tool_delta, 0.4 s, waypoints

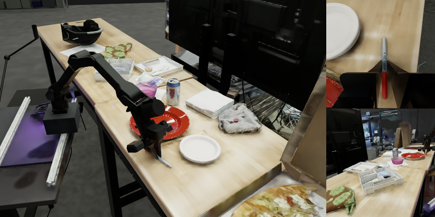R -18 702 777, 38 84 -37, -70 0 -72, 8. Camera 718, 0 54 84, 100 0 0

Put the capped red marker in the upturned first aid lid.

R512499478500500500492
